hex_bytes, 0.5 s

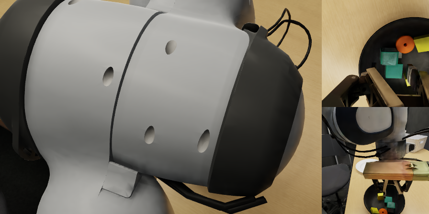R 130 768 593, 11 99 1, -80 10 -60, 49. Camera 856, 0 77 64, 100 0 0

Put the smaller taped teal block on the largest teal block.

7FD7FD7FB8008008006F3
